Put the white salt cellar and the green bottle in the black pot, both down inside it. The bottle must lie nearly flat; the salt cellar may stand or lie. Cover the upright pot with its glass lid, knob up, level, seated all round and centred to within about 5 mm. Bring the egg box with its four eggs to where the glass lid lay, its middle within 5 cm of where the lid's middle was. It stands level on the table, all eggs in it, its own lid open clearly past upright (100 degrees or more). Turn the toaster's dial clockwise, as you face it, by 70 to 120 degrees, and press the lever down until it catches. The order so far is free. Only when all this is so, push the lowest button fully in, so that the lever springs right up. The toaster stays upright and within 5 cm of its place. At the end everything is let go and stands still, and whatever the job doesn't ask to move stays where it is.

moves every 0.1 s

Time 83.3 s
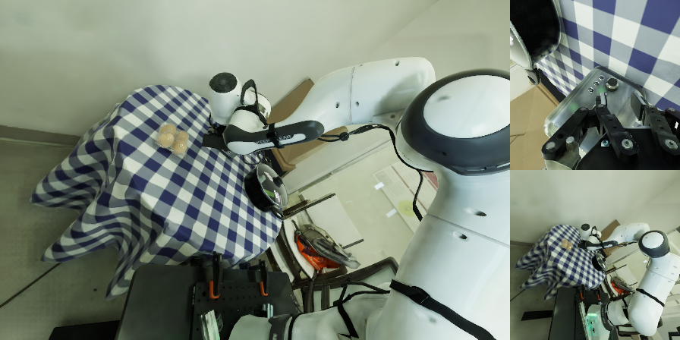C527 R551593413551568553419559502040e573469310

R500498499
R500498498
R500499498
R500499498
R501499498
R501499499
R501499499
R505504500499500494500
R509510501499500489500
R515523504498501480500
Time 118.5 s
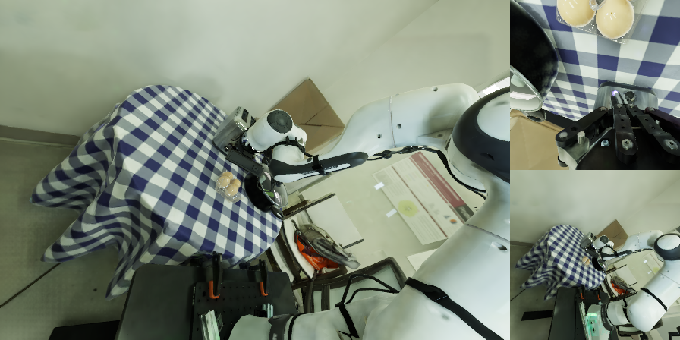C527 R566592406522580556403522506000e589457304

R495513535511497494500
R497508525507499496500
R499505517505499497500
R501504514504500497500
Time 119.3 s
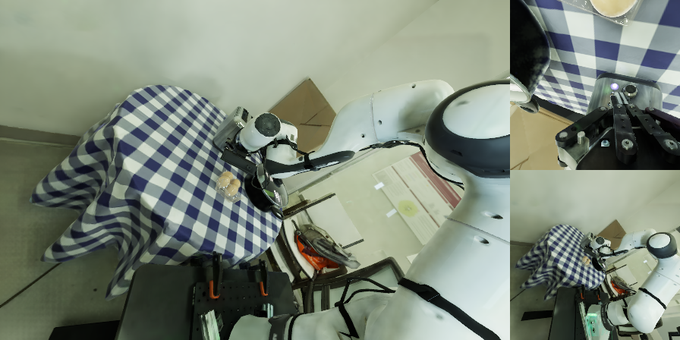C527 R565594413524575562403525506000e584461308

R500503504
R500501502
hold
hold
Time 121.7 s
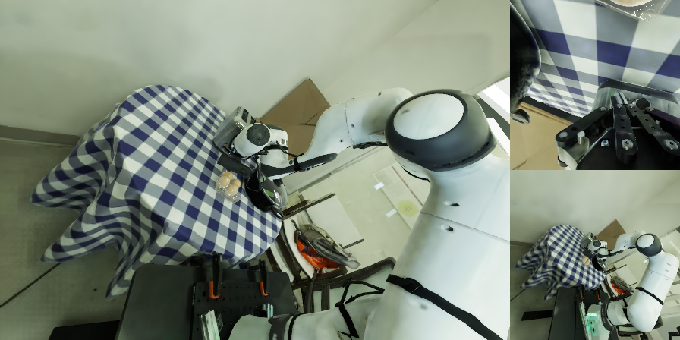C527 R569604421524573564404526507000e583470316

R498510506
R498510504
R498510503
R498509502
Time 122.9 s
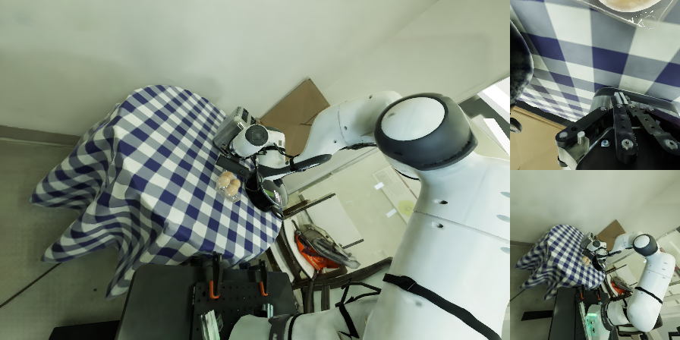C527 R568608421523575562403526505000e583473318

R500494503
R500494503
R500494503
R500494503
R500494503
R500493498
R500492493
R498488480501500499514
R497484467501500499505
R495478463501500499518
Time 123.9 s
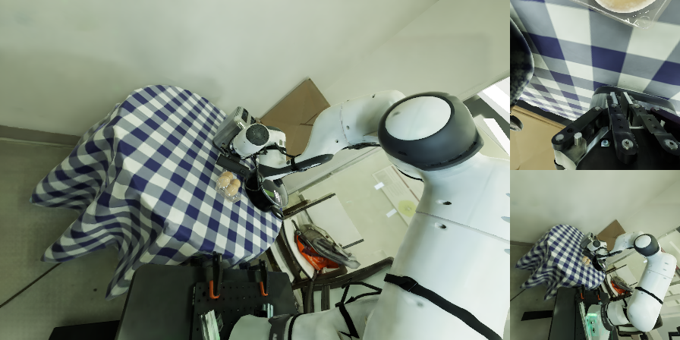C527 R567606420522575562403525504010e583471317

R495475461501501499510
R496473464501501499529
R498475467501501499519
R499477468500502499531
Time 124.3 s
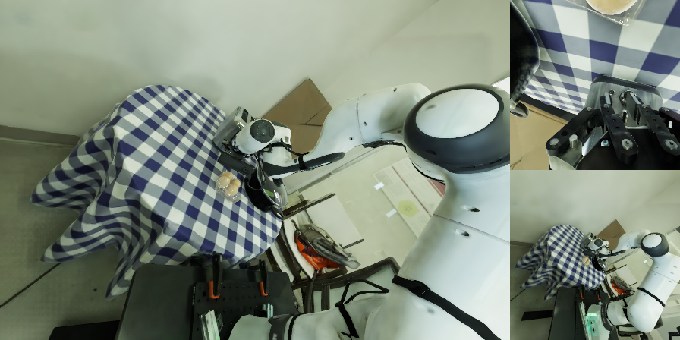C527 R564599416521574564403525503032e584465312

R500479469499502499525
R500480470499502498533
R500482470499501498523
R501486472499501498514
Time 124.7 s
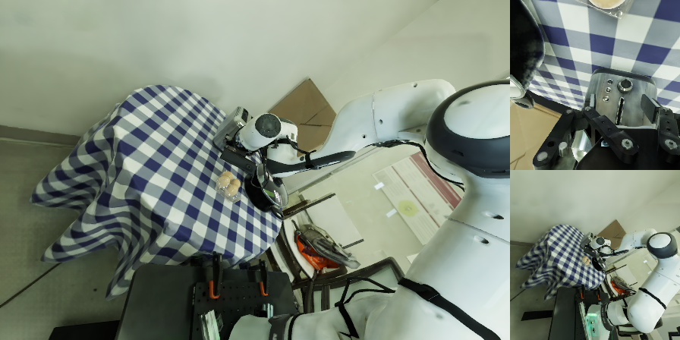C527 R562592413521574564403524504068e585461308

R503491473498501498500
R504496476498502497500
R505500477498502497500
R505502479499501498500
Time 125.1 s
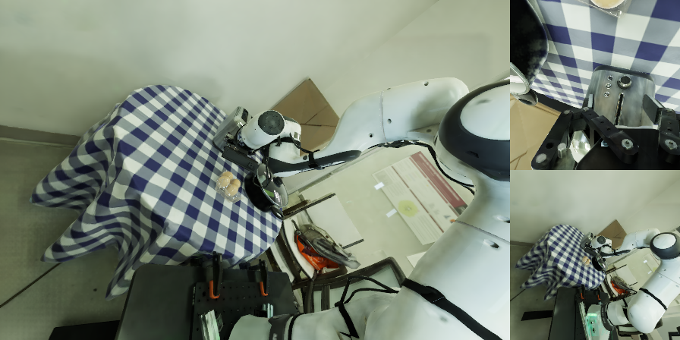C527 R562590412521574564403524504070e585459306

R504503479
R505503480
R504502481
R504501483
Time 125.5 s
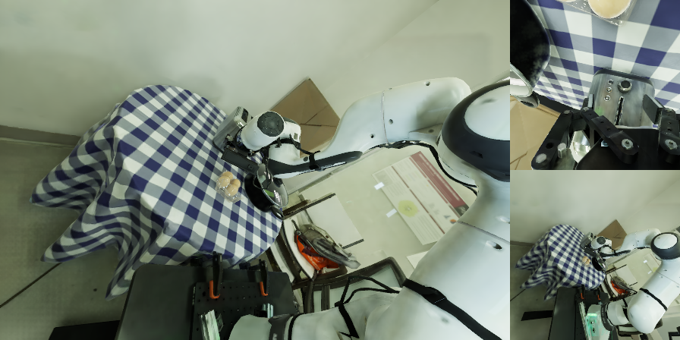C527 R563591409522574563403525504070e585458305

R503500488
R502499493
R502499498
hold
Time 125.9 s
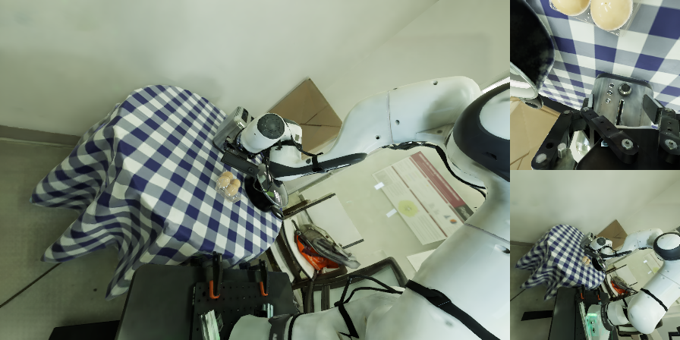C527 R563590406523574563403526505070e586457303

R501501503
R500501503
R499502503
R498502502
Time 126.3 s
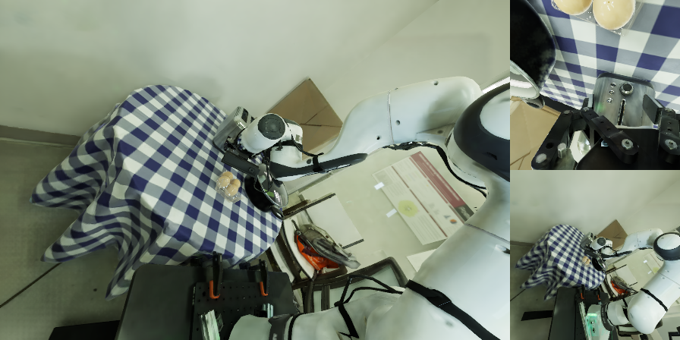C527 R564590406523574563403526505070e586457303

R498502502
R498502502
R498502502
R499502502
R499502503
R499502503
R499502502
R499502502
R499502501
R499502501
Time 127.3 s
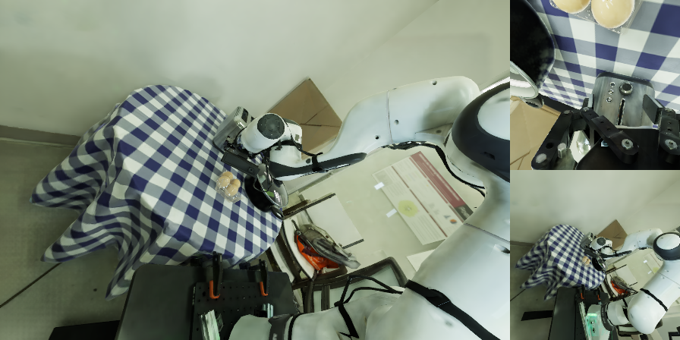C527 R564590407523574564404526505070e586457303

hold
hold
hold
hold
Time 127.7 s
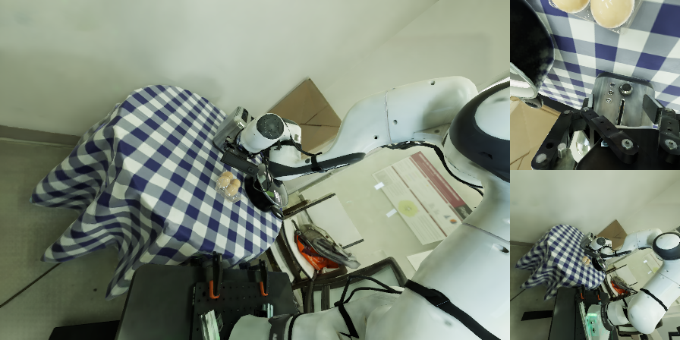C527 R563591407523574564404526505070e585457304

done
